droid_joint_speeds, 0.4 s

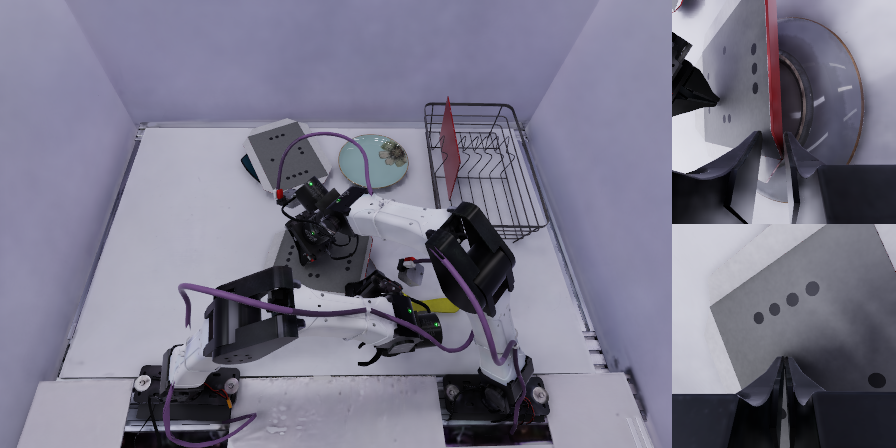R joints 49 122 90 -30 -15 9, 273 93 43, 9 51 -85, 71 -63 -30, 0. L joints -81 123 86 -56 -60 -50, 196 -25 63, 85 19 -49, -18 -77 -62, 17. Camera -129 14 855, 52 1 -85, 3 -100 1

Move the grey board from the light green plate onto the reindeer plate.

[0.00, -0.01, 0.00, 0.00, 0.00, -0.01, 1.00, -0.01, 0.01, -0.01, 0.01, -0.03, 0.03, 1.00]
